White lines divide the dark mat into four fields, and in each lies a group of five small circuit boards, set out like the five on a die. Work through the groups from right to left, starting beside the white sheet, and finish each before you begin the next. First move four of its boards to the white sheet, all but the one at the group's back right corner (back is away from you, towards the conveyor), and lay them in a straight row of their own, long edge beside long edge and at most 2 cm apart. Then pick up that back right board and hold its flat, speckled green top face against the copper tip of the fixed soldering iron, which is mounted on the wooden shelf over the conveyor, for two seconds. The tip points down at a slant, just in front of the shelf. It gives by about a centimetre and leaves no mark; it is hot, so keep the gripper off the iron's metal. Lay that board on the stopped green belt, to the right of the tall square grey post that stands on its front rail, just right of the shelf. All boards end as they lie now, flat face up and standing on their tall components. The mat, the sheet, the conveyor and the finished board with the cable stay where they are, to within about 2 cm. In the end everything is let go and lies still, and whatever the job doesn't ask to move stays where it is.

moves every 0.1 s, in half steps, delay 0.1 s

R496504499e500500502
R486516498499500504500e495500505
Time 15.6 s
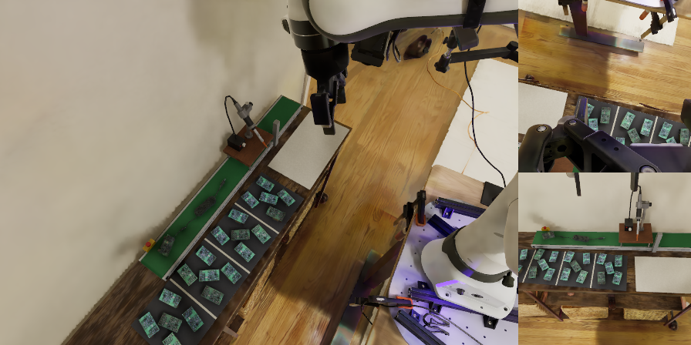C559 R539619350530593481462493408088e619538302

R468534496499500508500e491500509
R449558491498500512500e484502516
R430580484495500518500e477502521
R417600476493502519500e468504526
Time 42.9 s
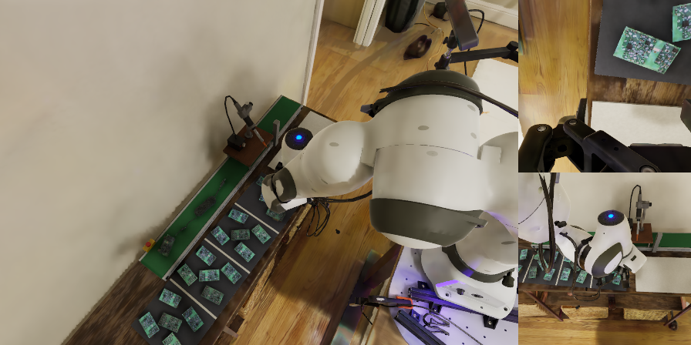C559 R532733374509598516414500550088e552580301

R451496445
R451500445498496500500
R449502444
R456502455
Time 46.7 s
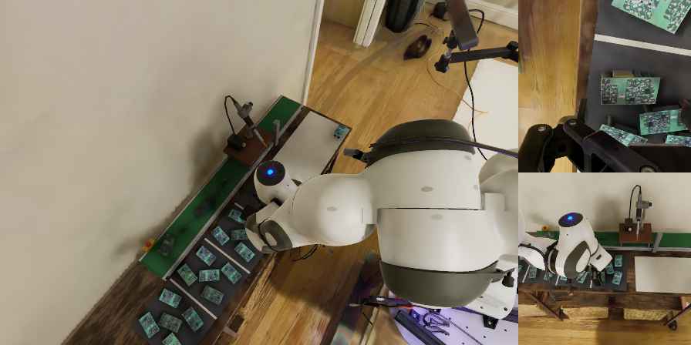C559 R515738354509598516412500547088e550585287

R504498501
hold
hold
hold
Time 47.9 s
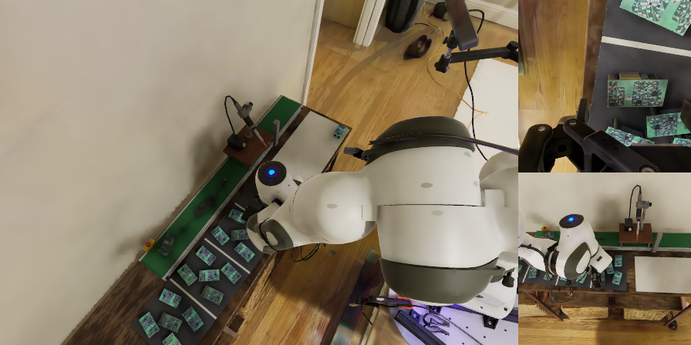C559 R516739352509599514412501548088e550585288

R486542516
R485544518
R485542518
R490538515
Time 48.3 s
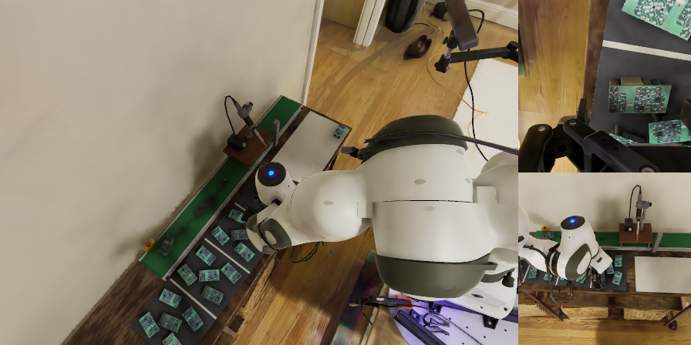C559 R516741352509599513412502548088e549586289

R494534513
R492530513
R490526513
R490524515
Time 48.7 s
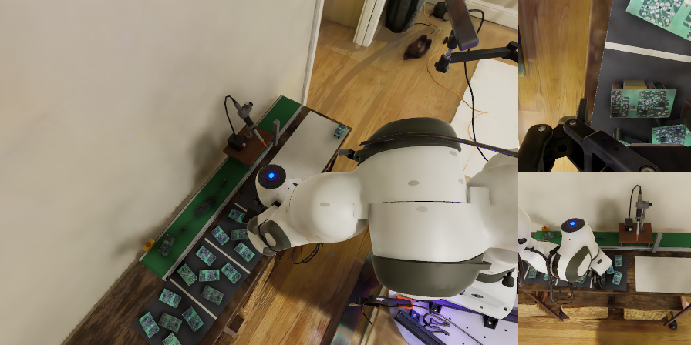C559 R516743352510599514412502547088e549587290

R490524515
R490524515
R490524515
R490522513
R491518509
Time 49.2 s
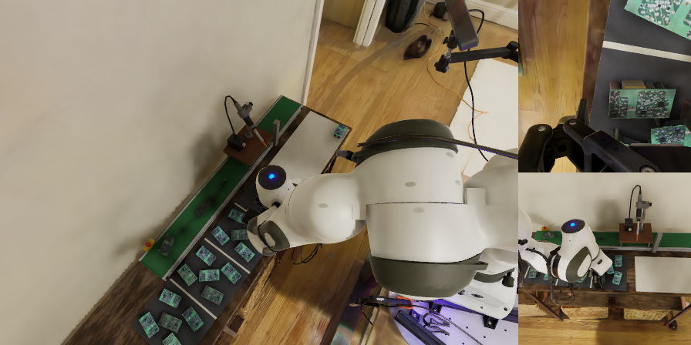C559 R516744353509598515412501547088e548589290

R493512505
R496504501
hold
R500492498
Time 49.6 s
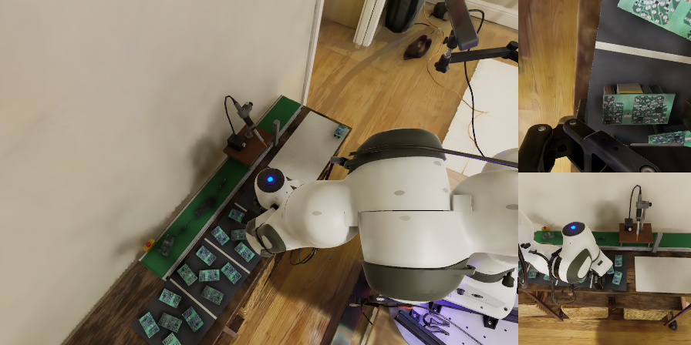C559 R515747354509598516412500547088e547592289

R501492496
R501492496
R501492496
R501492496
R501492496
R503492496
R503492496
R505494497
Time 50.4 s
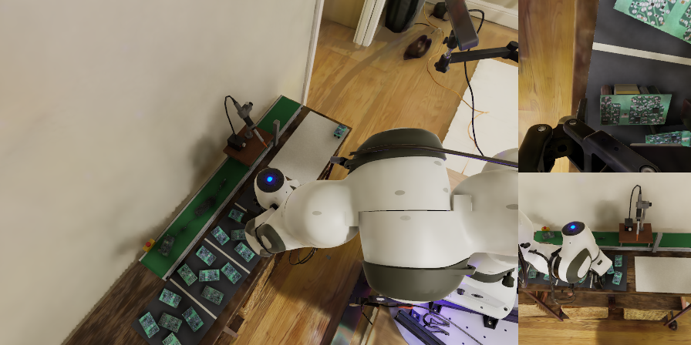C559 R514747354508598516412500547088e547592289

R507496497
R510498499
R510498499
R508498499
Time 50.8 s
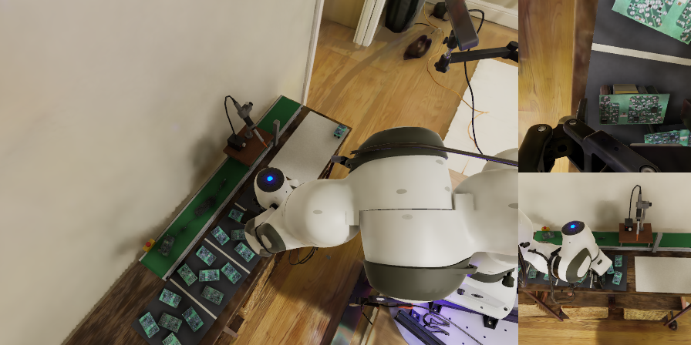C559 R514746354508598516412500547088e547591289

hold
hold
hold
hold
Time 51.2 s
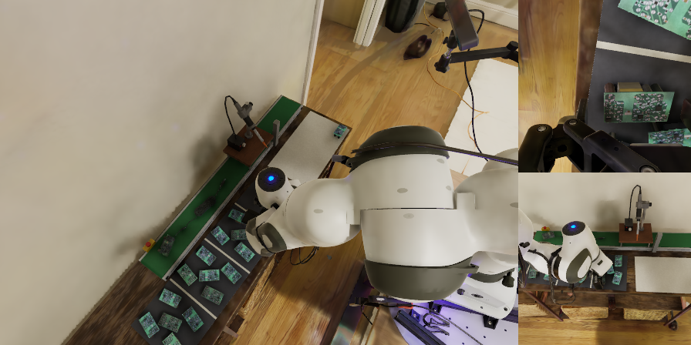C559 R515746354509598516412500547088e547591289

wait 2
R500502500500500500460
R500502500500500500460
R500502500500500500460
R500502500500500500460
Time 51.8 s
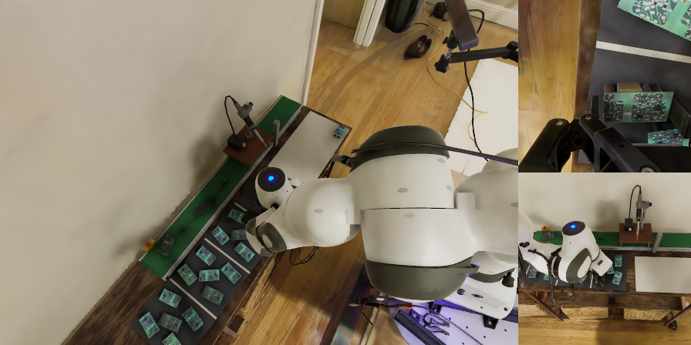C559 R515746354508598516412500547065e547591289

R500502500500500500460
R500502500500500500460
R498502500500500500460
hold
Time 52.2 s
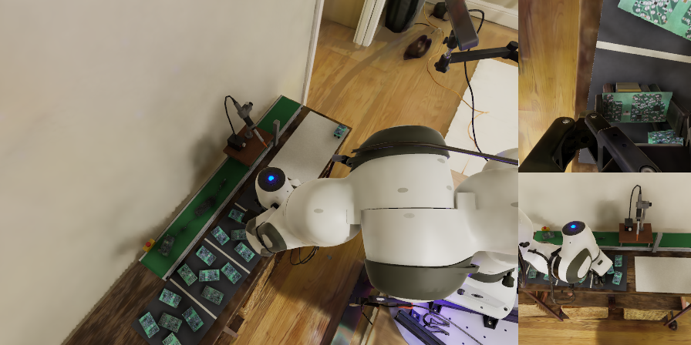C559 R515746354509598516412500547061e548590289

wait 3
R502478498
R508454497
R511428506
R516408512
R528416532498490500490
R541434552498480500490
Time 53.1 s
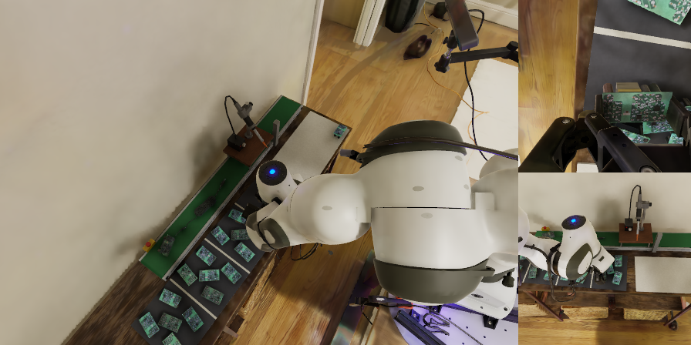C559 R516739356508598517412499547061e550586289

R550454564498476498490
R554472578498470498490
R550482586500464500490
R540488576500466502490
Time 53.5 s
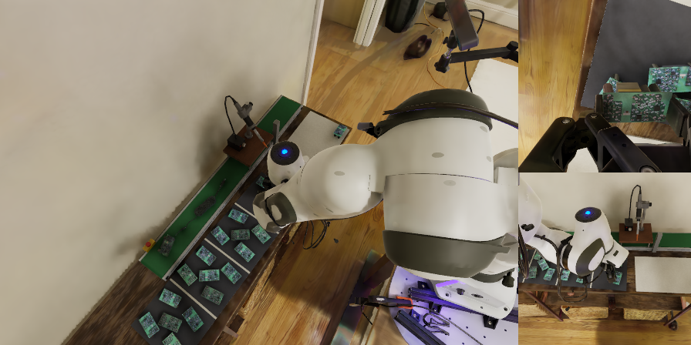C559 R524732367507598516406501534061e553579297

R536490574500464502490
R536488572502462502490
R531488565502464502490
R533488567501464504490
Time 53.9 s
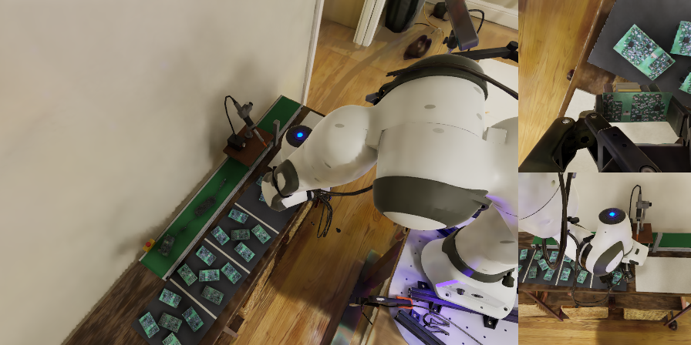C559 R530732377505598517402502518061e554578308

R535488570499462504490
R533488567499464504490
R536486572500464502490
R536486576502462502490
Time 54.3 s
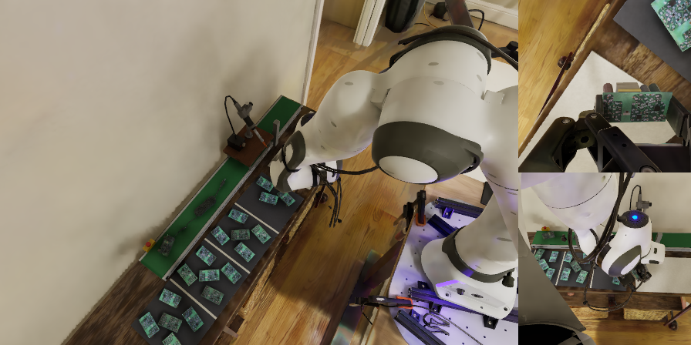C559 R537732388501599517400501500061e558576322

R529488569502464502490
R528490571501464504490
R530492577501462504490
R524492574501464504490
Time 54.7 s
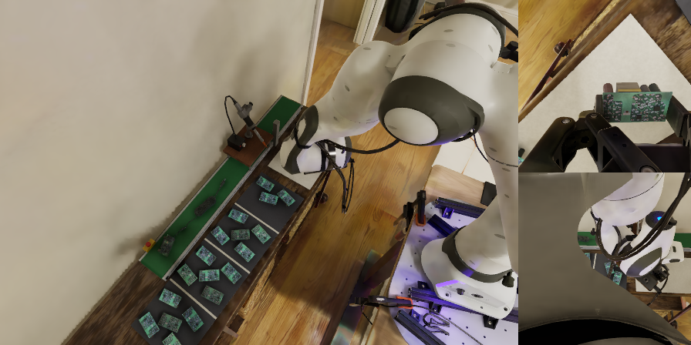C559 R546731399498599516402502478061e566574336

R525492582503464505490
R526492587503462505490
R521494580503466505490
R525496582501464504490
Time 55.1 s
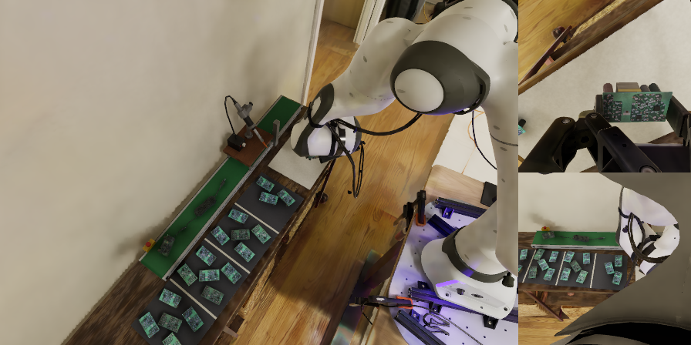C559 R552731410495599515408501460061e575574346

R526496585501462504490
R521500578501466504490
R525502580499466504490
R526506585499464504490
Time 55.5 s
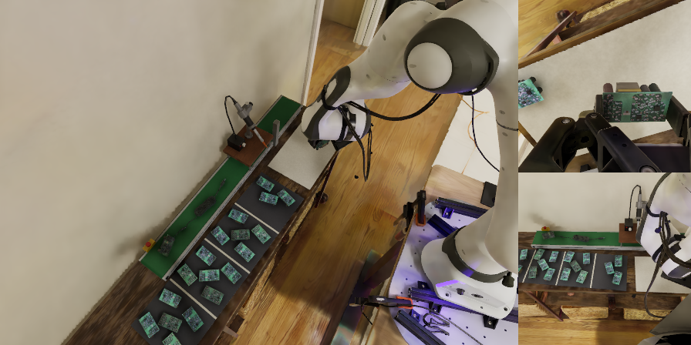C559 R559729421491599514417501444061e583574354

R523508580500466502490
R526512587500466502490
R526518590500464502490
R522520588500466502490
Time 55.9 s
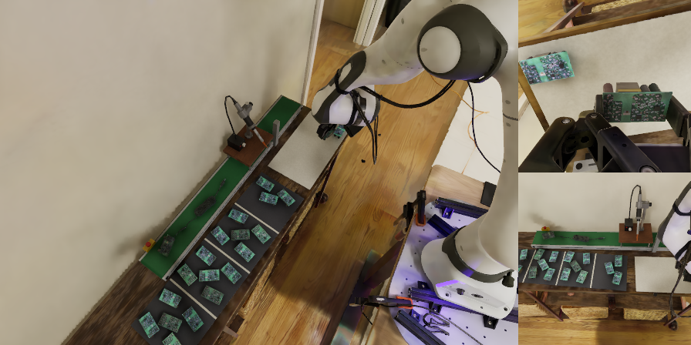C559 R565728430489599512428501431061e590574359

R525528592499472504490
R527534597499476504490
R529538597502480502490
R517536577502486502490
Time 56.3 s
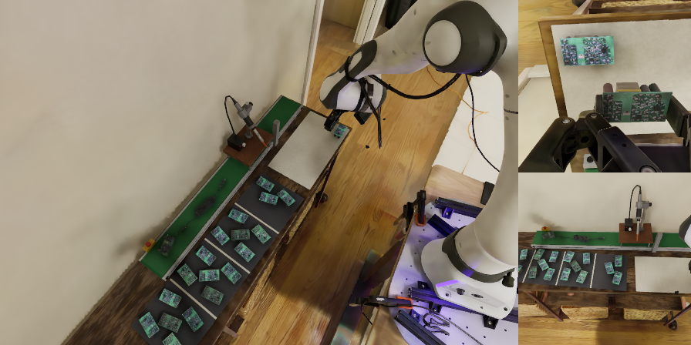C559 R571729441487599510439500421061e596578364

R507550562502492502490
R498560546
R493564537
R492564529
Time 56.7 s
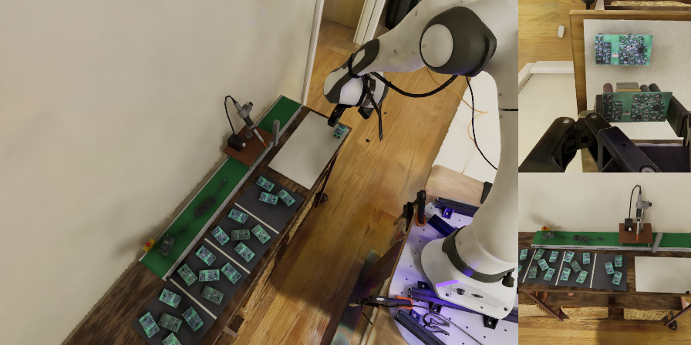C559 R574734448487599509443500418061e598584369

R492558525
R493546523
R493538521
R495532522
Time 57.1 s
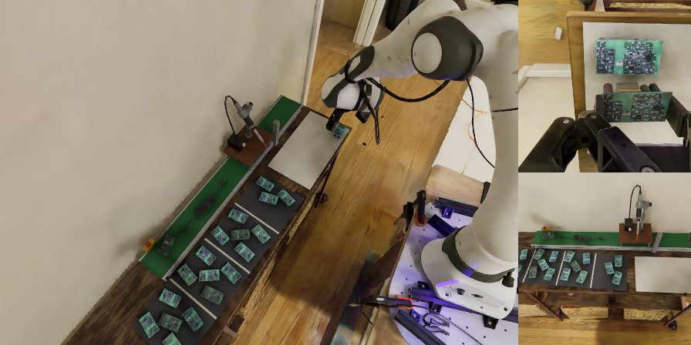C559 R574740448487599508443499418061e598589371

R495528520
R495528520
R495528520
R495528518
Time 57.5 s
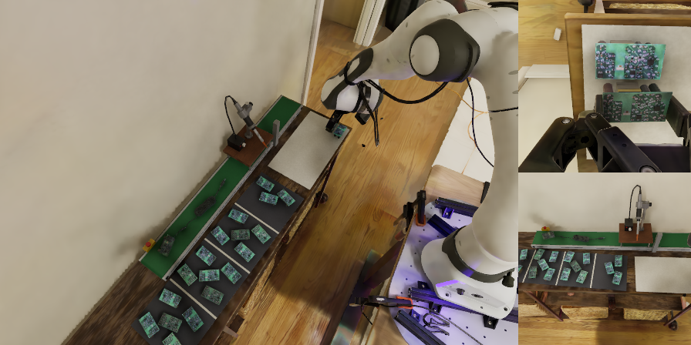C559 R574742448487599508444499417061e598591372

R496528514
R496524516
R496520516
R495516518
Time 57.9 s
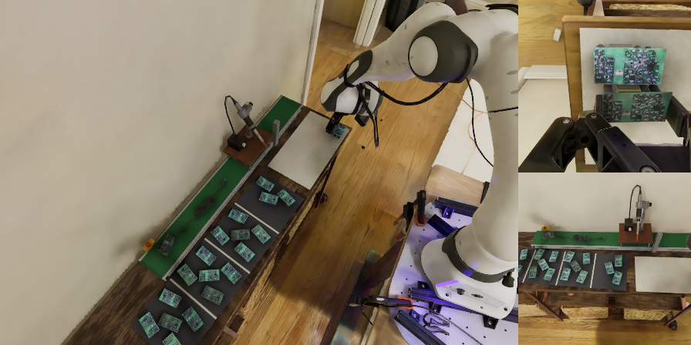C559 R574743447487599508444499417061e598592372

R495514520
R495514520
R495514520
R496514516
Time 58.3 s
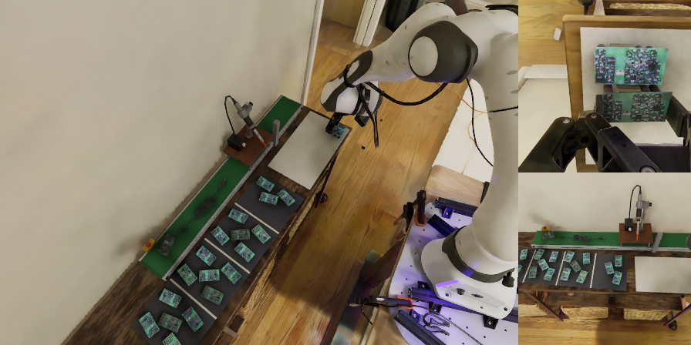C559 R574744448486599509444500417061e598592372

R498514512
R499510506
R497504504
R500500500
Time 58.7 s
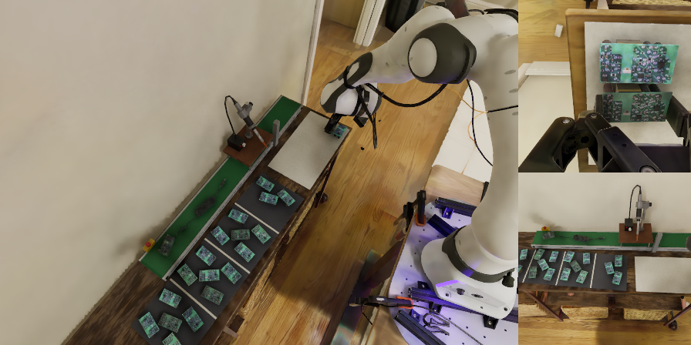C559 R574746449486598510444500417061e599594373

R500500500
hold
hold
hold
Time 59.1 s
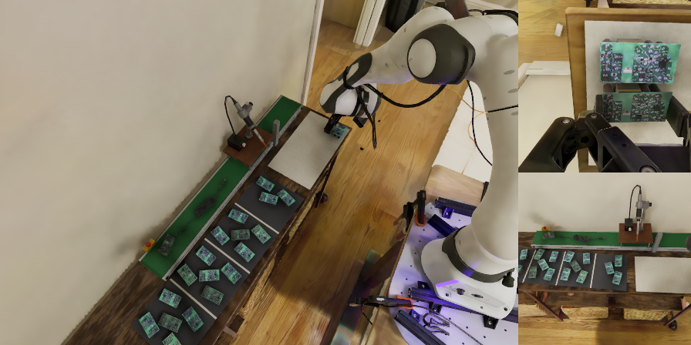C559 R574746450485598510444500417061e599595374

hold
R500496498
R500496498
R500496498500500500515
R500496498500500500515
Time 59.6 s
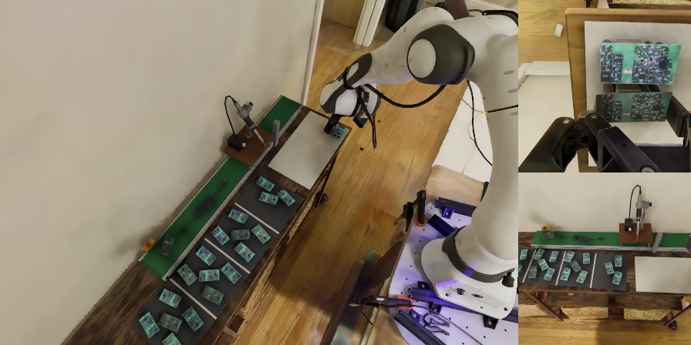C559 R574746450485598510444500417061e599595374

R500496498500500500515
R500496498500500500509
R501498496
R501498496
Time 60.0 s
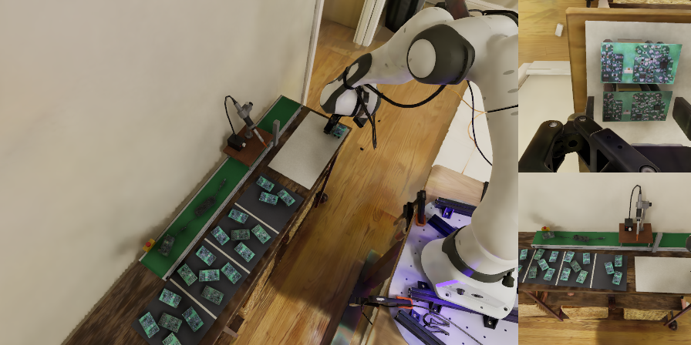C559 R574746450485598510444500417076e599594373

R501498496
R501498496
R501498496
R501498496
R501498496
R501478492
R504460486
R494438473498498500500
R484420457498494500500
R469430435498484500500
R457444415496472497500
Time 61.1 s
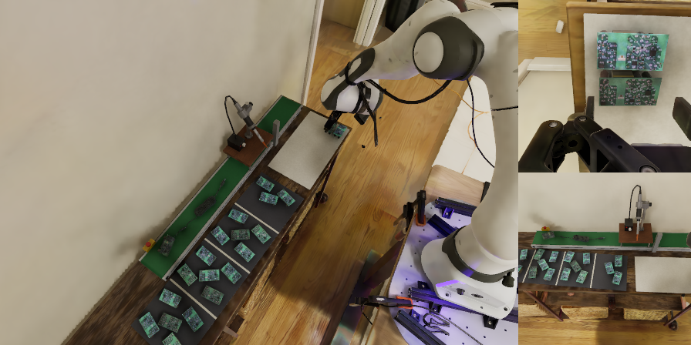C559 R571738448484598511445500416076e599588371

R462464414496468497500
R462482412499462496500
R462490414501458496500
R470496427501464496500
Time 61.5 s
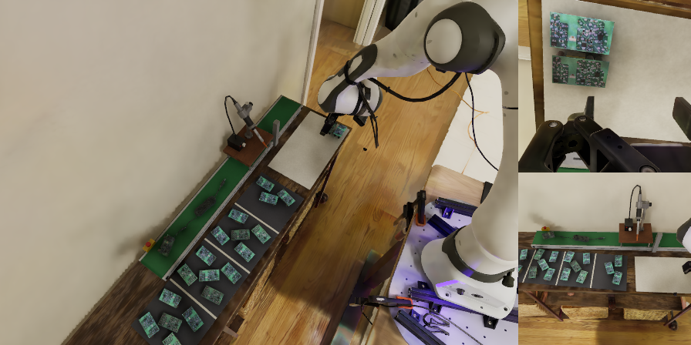C559 R564733437483598507457499410076e599581367

R468496425501462496500
R467494423503460496500
R469492431502462498500
R466492426502460498506
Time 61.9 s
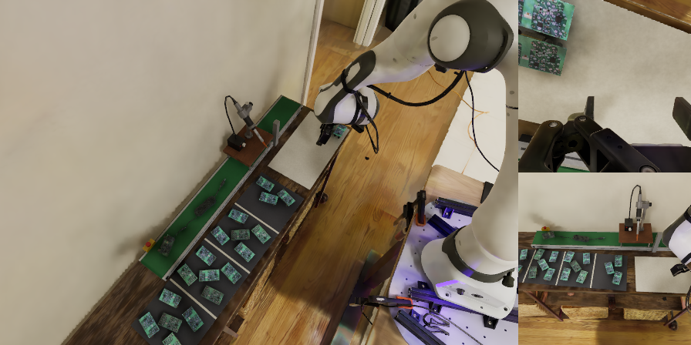C559 R558734426482598504474499404076e598579365

R464492424502458498506
R469492433503462496506
R468492429503462496500
R464492424503460496500
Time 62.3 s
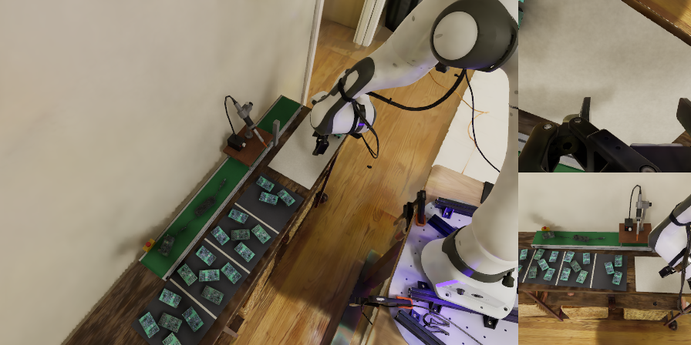C559 R551734414481598500494499400082e596577363

R467492431502462498500
R466492428502460498500
R466492426502458498500
R471492435503464496500
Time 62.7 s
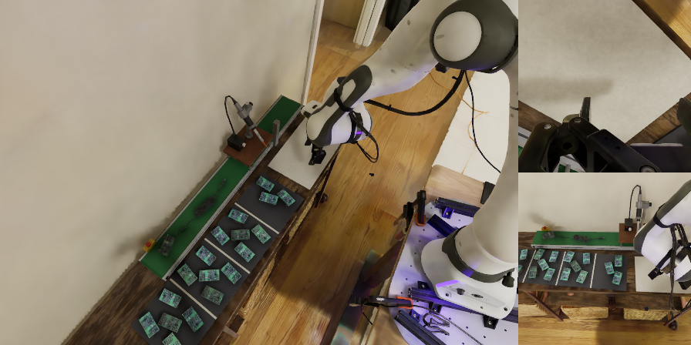C559 R545734403482598496513499401082e594575361

R467492431503462496500
R464492426502460498500
R467492435502462498500
R467492431502462498500
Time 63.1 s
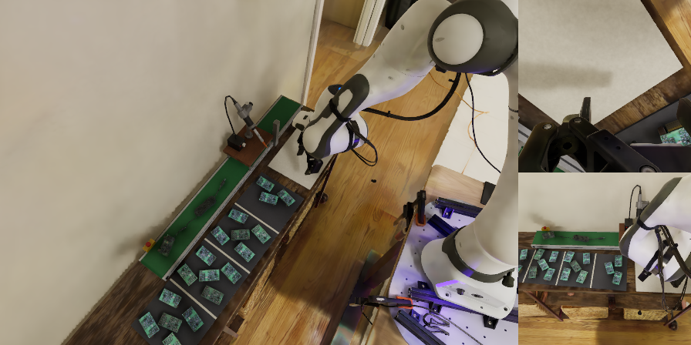C559 R539734394483598493528498404082e591574359

R466494428504458499500
R471494437504462499500
R467496433504462499500
R467496435502462498500
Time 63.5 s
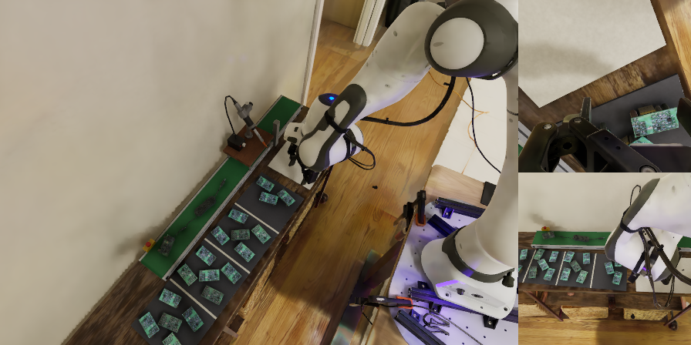C559 R533734383484598490545499411082e588573357

R468498439502464498500
R473500446502470498500
R480504457502476498500
R485506466502482498500
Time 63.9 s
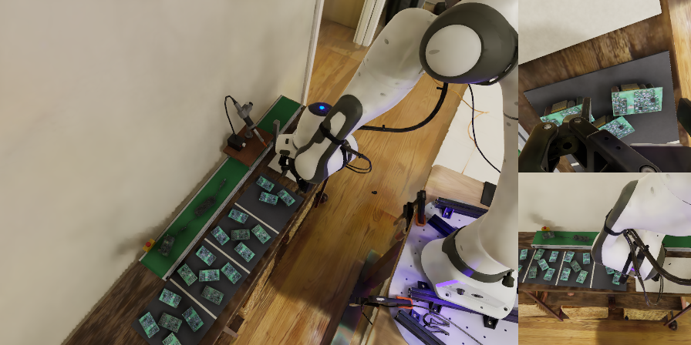C559 R527734374485598488558499419082e584573354

R490506474502486498500
R493508481502488498500
R496512487502490498500
R497516490502492498500
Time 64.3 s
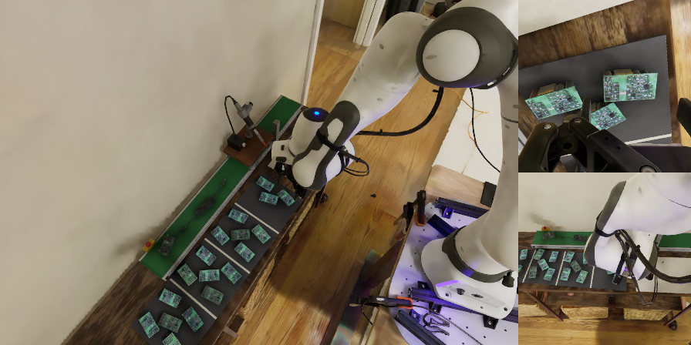C559 R525734369486598487562499422082e582573352

R499520492502494498500
R499526492504494499500
R499526496504494499500
R500524498
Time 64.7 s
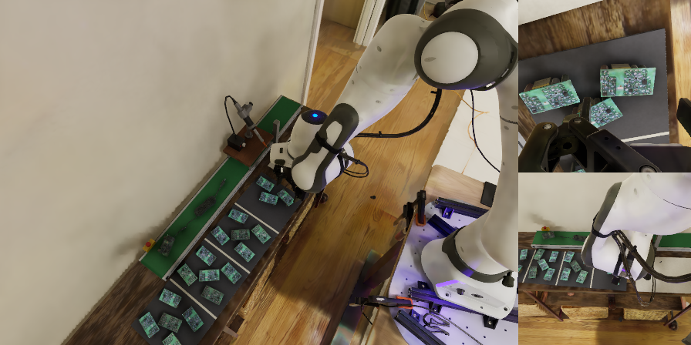C559 R524735367486598487563499423082e581574352

R502520502
R501518506
R503516508
R501516508
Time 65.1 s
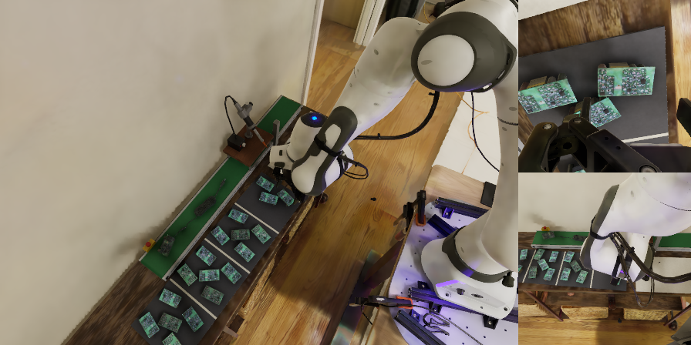C559 R524736367487598487564499423082e580574352

R499514506
R497512504
R493508503
R493504505
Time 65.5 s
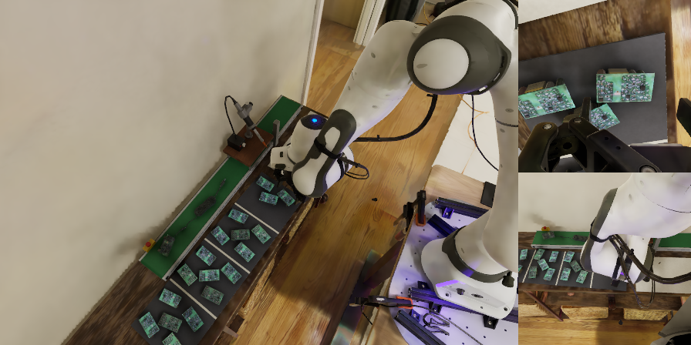C559 R525737367487599488565499424082e579575352

R495500505
R497498504
hold
hold
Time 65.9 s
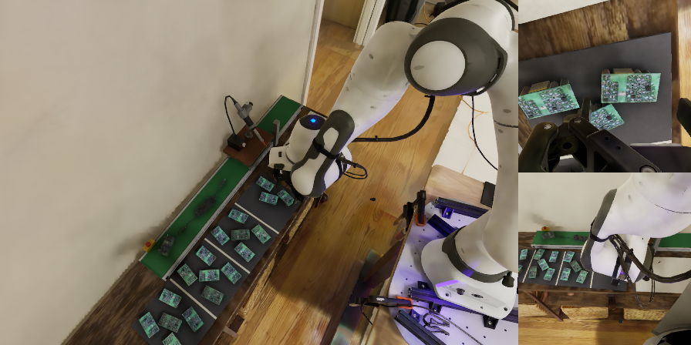C559 R524738368487599489565500424082e578576352

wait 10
R497510504
R495522507498500502500
R495524507
R495532507
R495536507
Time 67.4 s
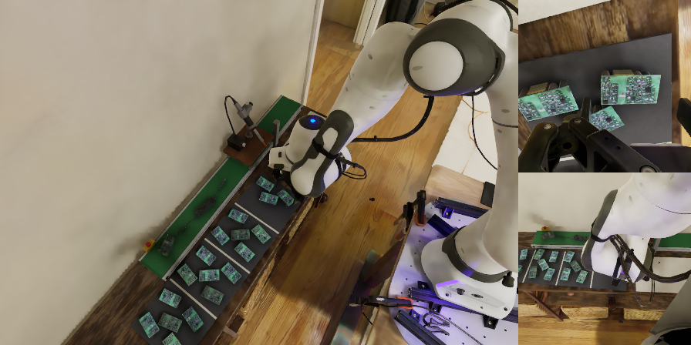C559 R524739368487599488565499424082e578577352

R493534505
R493534505
R495532507
R495528507
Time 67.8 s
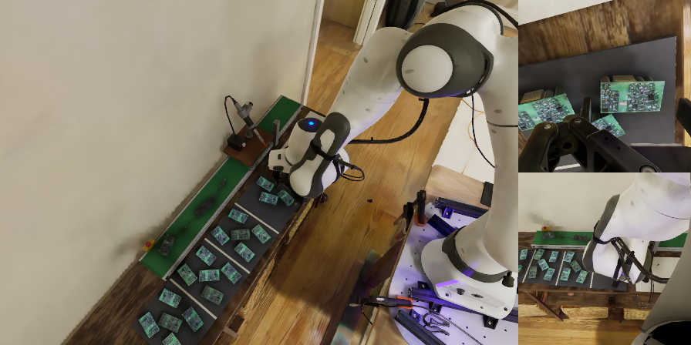C559 R524743367488598487565498424082e577580354

R499522506
R502518502
R502514502
R499512504
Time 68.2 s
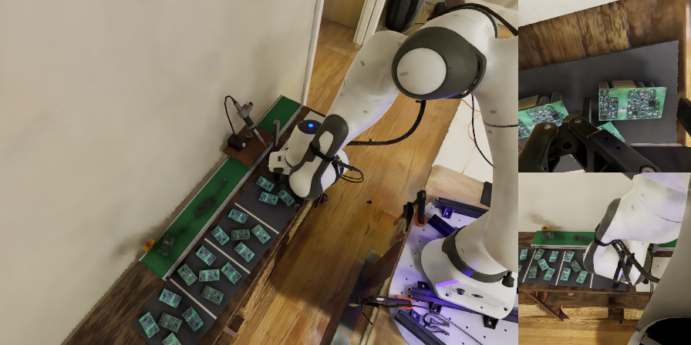C559 R524745367488598486565497424082e577582355

R499508506
R499508506
R497508506
R497508506
R499508504
